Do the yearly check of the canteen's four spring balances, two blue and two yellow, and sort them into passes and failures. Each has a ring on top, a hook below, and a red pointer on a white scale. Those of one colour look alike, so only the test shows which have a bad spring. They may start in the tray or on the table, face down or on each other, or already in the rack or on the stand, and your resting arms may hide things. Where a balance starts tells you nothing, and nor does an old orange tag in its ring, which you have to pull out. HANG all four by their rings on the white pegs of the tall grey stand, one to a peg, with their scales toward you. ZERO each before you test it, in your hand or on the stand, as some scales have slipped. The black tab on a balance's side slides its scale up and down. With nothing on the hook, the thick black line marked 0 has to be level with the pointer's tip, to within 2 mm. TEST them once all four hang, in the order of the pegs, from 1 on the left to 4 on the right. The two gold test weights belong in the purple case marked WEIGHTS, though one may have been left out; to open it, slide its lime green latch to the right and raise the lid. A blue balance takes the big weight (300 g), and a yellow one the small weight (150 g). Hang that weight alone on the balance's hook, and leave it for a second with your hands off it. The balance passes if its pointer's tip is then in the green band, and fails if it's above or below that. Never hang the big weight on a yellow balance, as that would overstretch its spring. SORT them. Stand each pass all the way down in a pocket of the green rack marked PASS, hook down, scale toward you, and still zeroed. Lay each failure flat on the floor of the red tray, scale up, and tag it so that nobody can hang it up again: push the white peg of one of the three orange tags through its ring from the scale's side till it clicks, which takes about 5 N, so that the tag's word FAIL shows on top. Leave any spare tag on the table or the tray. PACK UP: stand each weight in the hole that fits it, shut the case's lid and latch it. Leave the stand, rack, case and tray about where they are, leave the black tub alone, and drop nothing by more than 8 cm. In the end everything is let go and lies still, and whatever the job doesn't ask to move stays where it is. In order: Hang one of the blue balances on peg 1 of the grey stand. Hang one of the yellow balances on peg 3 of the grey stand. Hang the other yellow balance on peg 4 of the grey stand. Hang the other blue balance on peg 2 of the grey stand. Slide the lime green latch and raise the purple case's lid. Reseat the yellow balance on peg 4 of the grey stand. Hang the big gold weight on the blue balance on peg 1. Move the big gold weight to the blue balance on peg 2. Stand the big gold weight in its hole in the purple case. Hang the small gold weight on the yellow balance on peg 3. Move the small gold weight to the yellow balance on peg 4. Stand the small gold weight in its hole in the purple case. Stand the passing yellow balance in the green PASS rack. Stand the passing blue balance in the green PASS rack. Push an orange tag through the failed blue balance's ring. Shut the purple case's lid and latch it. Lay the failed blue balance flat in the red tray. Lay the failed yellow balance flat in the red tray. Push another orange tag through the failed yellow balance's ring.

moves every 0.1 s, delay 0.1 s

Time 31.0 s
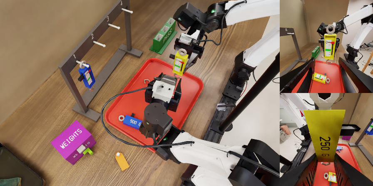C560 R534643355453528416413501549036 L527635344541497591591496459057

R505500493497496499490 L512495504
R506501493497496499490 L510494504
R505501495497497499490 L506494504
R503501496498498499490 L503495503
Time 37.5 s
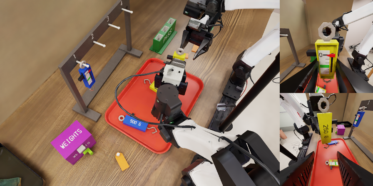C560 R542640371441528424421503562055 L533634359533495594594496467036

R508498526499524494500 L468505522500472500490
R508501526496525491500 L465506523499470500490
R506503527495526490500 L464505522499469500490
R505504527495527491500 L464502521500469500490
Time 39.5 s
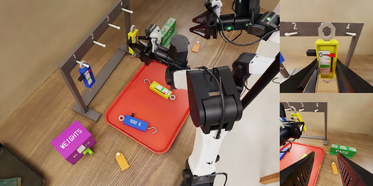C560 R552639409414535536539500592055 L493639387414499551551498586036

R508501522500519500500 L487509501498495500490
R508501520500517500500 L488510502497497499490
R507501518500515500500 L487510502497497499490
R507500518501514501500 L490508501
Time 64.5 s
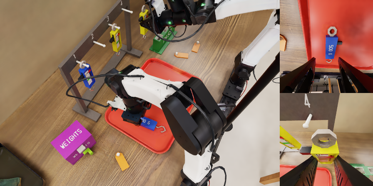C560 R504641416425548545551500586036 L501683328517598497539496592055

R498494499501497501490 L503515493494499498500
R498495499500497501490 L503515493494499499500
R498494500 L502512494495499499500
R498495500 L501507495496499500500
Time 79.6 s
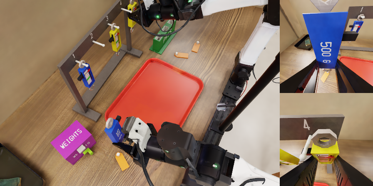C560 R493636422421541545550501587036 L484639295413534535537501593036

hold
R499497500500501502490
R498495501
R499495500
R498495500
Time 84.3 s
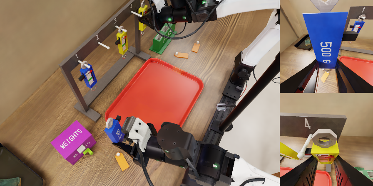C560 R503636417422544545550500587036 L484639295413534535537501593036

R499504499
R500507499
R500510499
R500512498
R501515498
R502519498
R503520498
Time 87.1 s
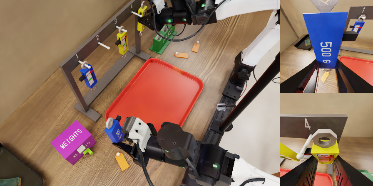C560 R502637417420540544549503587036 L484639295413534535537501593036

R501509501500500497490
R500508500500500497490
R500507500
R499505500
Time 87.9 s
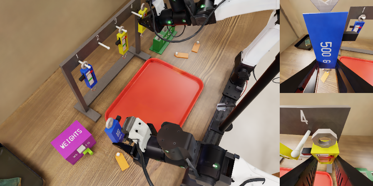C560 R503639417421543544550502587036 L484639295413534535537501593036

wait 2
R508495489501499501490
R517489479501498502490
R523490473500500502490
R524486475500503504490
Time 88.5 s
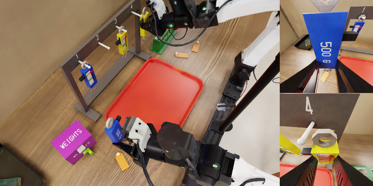C560 R506641412422545543548500588036 L484639295413534535537501593036

R516489486500505504490
R510499489499508503490
R505504489498509502490
R504505488497509501490
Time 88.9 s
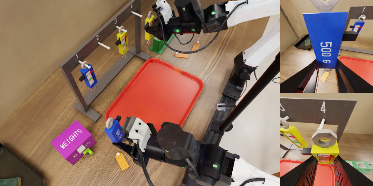C560 R509640405422544545549498587036 L484639295413534535537501593036

R503504492497510501490
R502505495497510501490
R501502497498508502490
R499498502498507503490
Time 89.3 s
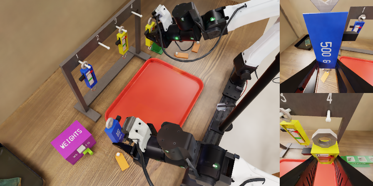C560 R510643401426546549554498584036 L484639295413534535537501593036

R496495506498505503490
R494495507498504503490
R491492507499503504490
R492488505499503505490
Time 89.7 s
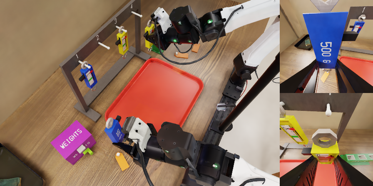C560 R510646401428547551556497582036 L484639295413534535537501593036

R493485505499503506490
R494482505499503506490
R494482505499503506490
R494482505499503506490
R495482504498502506490
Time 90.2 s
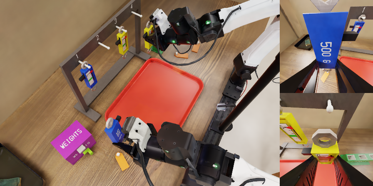C560 R509646402429548551557496582036 L484639295413534535537501593036

R496486504498502505490
R498491503499501504490
R499495501
R500497500
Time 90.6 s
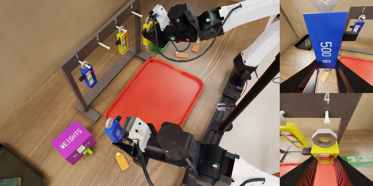C560 R508643403428545552558500581036 L484639295413534535537501593036

hold
hold
R497498503
R493497506
R491497507500500501490
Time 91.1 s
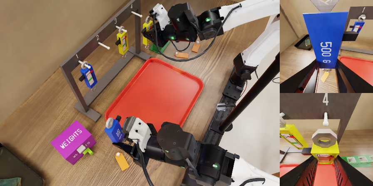C560 R507642404428544553560501580036 L484639295413534535537501593036

R488499505
R491503502
R494504499
R496503498
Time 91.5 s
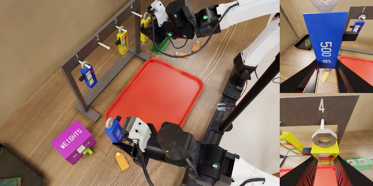C560 R505641406428543554561502579036 L484639295413534535537501593036

R496503498
R497503498
R497503497
R497503498
R498502498
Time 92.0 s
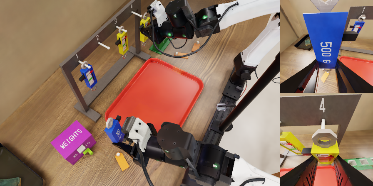C560 R505641406427543553560502580036 L484639295413534535537501593036

R499502499
hold
R495500503
R491500506
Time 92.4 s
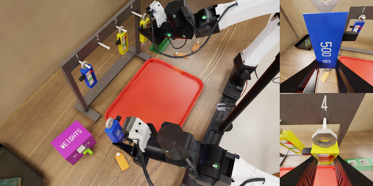C560 R504641406427544553559501581036 L484639295413534535537501593036

R489500508
R492500506
R494500505
R494499505
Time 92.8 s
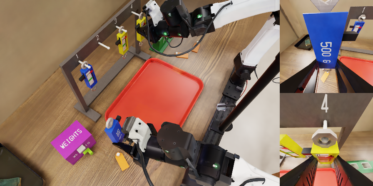C560 R501642408427544553559501581036 L484639295413534535537501593036

R493500505
R493500505
R494501505
R497500503
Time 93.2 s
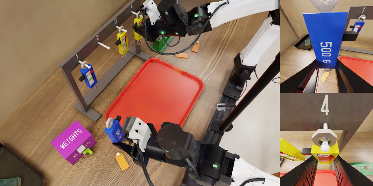C560 R499642409427544553559501581036 L484639295413534535537501593036

R499500502
R499499501
hold
R500500501500501500522
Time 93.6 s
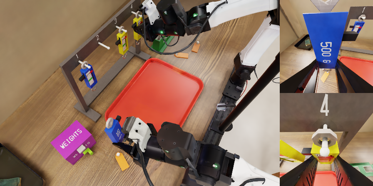C560 R498642410427544552559501581036 L484639295413534535537501593036

R500500501500501500522
R500501501500501500513
R501503501
R501503501
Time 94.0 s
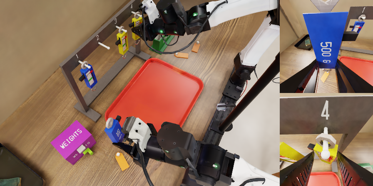C560 R498641410427543553559501581056 L484639295413534535537501593036

R502503501
R512499490500499499500
R522495480
R525494480
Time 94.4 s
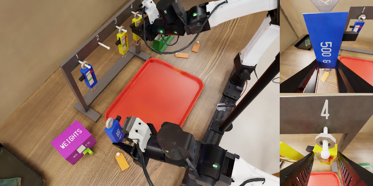C560 R499641409427544553559501581056 L484639295413534535537501593036

R526509484499502502460
R527529492497506503460
R523534495497506501472
R517537500496507502489
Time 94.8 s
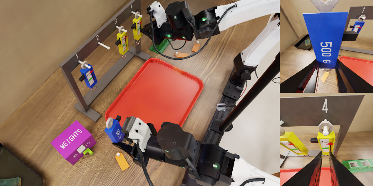C560 R505643405427542554560502580014 L484639295413534535537501593036

R512535504496508506500
R511545506496508504500
R511556508495509500500
R510558509495509500500
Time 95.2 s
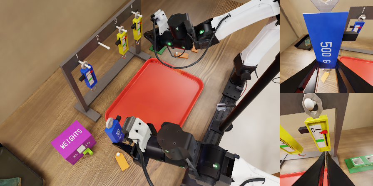C560 R506653407427536558565510575005 L484639295413534535537501593036

R510554510495509501500
R511555513495510501500
R512555514495510501500
R513555514495510501500
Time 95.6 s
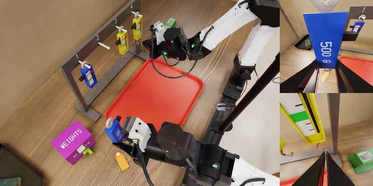C560 R505667411430533563570518569005 L484639295413534535537501593036

R514550513495509500500
R514543511496508499500
R513536509496507500500
R513531507497505500500
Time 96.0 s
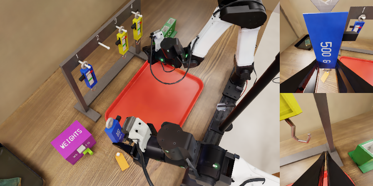C560 R505678414433533567574522563005 L484639295413534535537501593036

R513527506497505499500
R513522504498504497500
R510516505498503498500
R508512507
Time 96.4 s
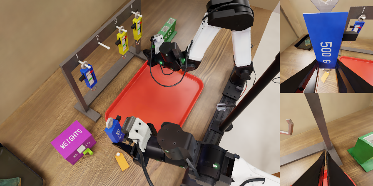C560 R506684416435533569576524560005 L484639295413534535537501593036

R506511508
R503510507
R500508506
R499505504
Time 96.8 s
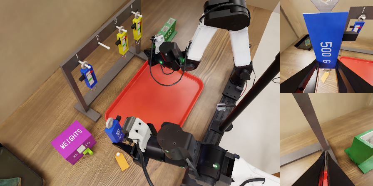C560 R507686419438534570578523558005 L484639295413534535537501593036

R499503501
R499503498
R499503498
R500503498
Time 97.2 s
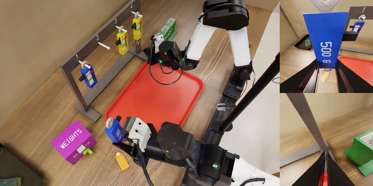C560 R507686420438534570578524558005 L484639295413534535537501593036

R500503498
R500502499
R501502499
hold
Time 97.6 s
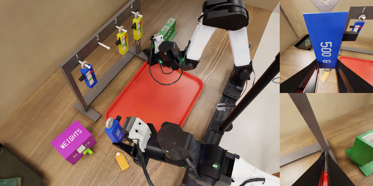C560 R507687419437534569577524559005 L484639295413534535537501593036

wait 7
R495501505
R488501510
R482500513
R480497512
R481497509
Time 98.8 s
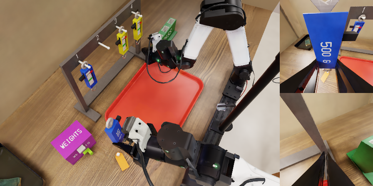C560 R503687423437535570578525557005 L484639295413534535537501593036

R482498508
R480497510
R477493512
R475491514
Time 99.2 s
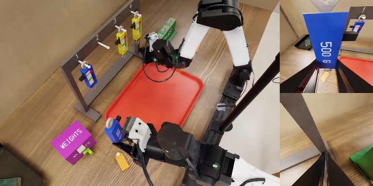C560 R501689425439537570579523557004 L484639295413534535537501593036

R474490514
R473489513501498502500
R474489512501498503500
R478488509501498503500
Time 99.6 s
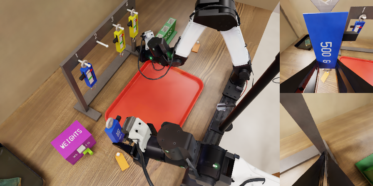C560 R497690427440537571580522556004 L484639295413534535537501593036

R482488506501497503500
R485488504501497503500
R485488504501497503500
R489488502501497503500
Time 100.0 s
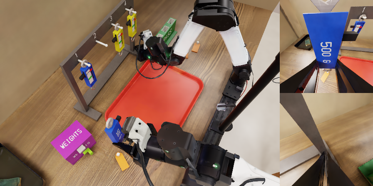C560 R496690428440538571580522556004 L484639295413534535537501593036

R492488500501497503500
R495488499501497503500
R496488498501497503500
R499489497501498503500
R502489496501498503500
R504490495501498502500
R504491495
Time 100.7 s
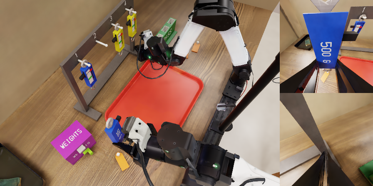C560 R496690428438537570579523557004 L484639295413534535537501593036

R502489496
R499486497501499502500
R498486497501499502500
R498486497502499502500
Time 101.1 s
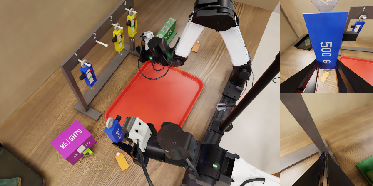C560 R497691427439537570579523557004 L484639295413534535537501593036

R498486497502499502500
R499489498
R500494499
R501498499
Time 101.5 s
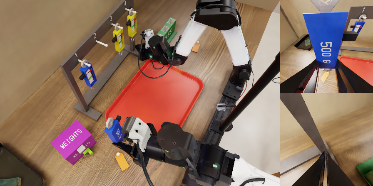C560 R497688427438535570578524558004 L484639295413534535537501593036

hold
hold
hold
hold
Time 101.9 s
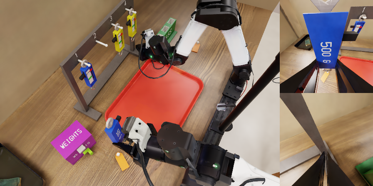C560 R497687427438535570578523558004 L484639295413534535537501593036

R505492489500500500525 L504501507500506499490
R511485478499500500525 L508501515500512499490
R513478471500493502540 L513502523500520499490
R512474470501487506529 L516501528500524499490
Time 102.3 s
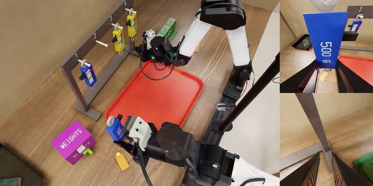C560 R499684422436535568577522560036 L485640297415535540542500591036

R511478473501482506513 L519502532500528499490
R508482472502477504500 L521502535500530499490
R507483469502473504500 L522502535500530499490
R507483468503471504500 L523501534501531499490
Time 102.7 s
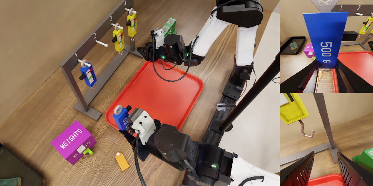C560 R504674414423527557563527572056 L489641305428536559563499578036

R509484468503471504500 L523499533501530500490
R511484468503471504500 L524498532501530500490
R512484466503470504500 L524495532502531501490
R513483465503469505500 L524494531503531502490
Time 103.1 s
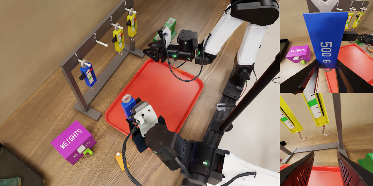C560 R508667405409520536540528587056 L495643314447539576581496558036

R514484463503469506500 L526493531503531503490
R515485461503469506500 L527491530504532504490
R516487461503469505500 L527489529505532504490
R517485461503469505500 L527490528505531504490
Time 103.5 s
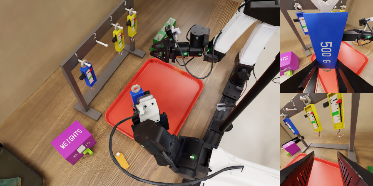C560 R514660395401512510513527595056 L501645322471539587594493534036

R517484461504469506500 L527491528505531503490
R518485461504469506500 L527491527506531503490
R520487462503469506500 L526492526506531503490
R521486463503469506500 L527494525506530503490
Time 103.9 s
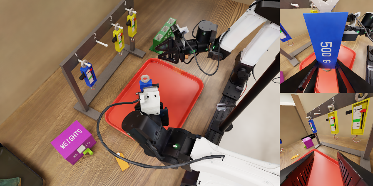C560 R518653385402503482484522596056 L508646331498538592599491506036

R522486464503469505500 L528493525507530503490
R523486465503470505500 L528494525508530502490
R524484466504470505500 L528495525508530501490
R523484468504470505500 L528495524508529501490
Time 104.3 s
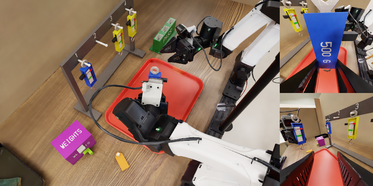C560 R524647375410497456456516588056 L515647339525537590597490477036

R516488478502478503500 L521493517508521501490
R513488481502481502500 L518492515509519502490
R511487484501483502500 L518492514508518500490
R510486485501484502500 L517494515507517500490
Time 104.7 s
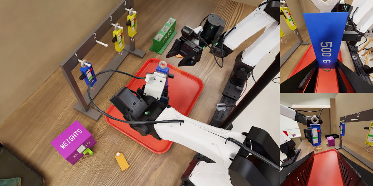C560 R531643367423495436436509576056 L521648345543534583590490457036

R508489487501485500500 L515494512508515500490
R504492488500489499500 L513493509507512499490
R501493489500492499500 L511493507507510499490
R498495490499495498500 L510492507506509499490
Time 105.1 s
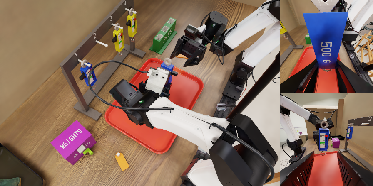C560 R534640362432494427427506568056 L524649348554533578583492446036

R496494492499496499500 L509493506505508498490
R495493493 L509493506505508498490
R493494494 L509494506505507497490
R493494497499499500500 L508493505505506497490
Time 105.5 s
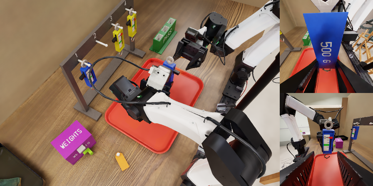C560 R535640359435494424424507565056 L526649350557532575581493442036

R492495500 L506493503504505497490
R492496503 L505492502505504498490
R492497503 L505493502504504497490
R491497503 L505493502504503497490
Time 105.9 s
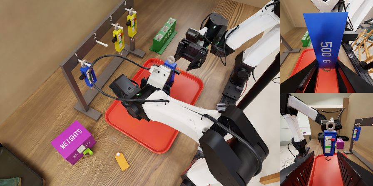C560 R535639358435494424424506564056 L526649350559532574580493440036

R491497503 L505493502504503497490
R494499503 L504494501503502497490
R497500502 L502496501502502498490
R498500501 L501498501
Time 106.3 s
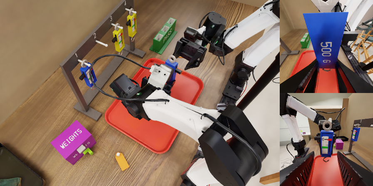C560 R533639358435494424424506565056 L527648351561529574578493438036

hold
hold
hold
hold
